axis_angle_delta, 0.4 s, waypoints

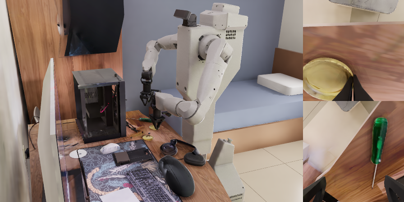R 294 -241 122, 0 0 -100, 65 76 0, 79. L 299 -27 11, 0 0 -100, -19 98 0, 2. Camera 976 1695 883, -33 -88 -34, -94 35 0

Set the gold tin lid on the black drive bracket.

right position: 0.0 0.0 0.0; rotation: -0.29 -0.57 0.77 0.6; gripper: 8.0
left position: 1.7 2.1 5.4; rotation: 0.21 -0.65 0.73 1.0; gripper: 0.0
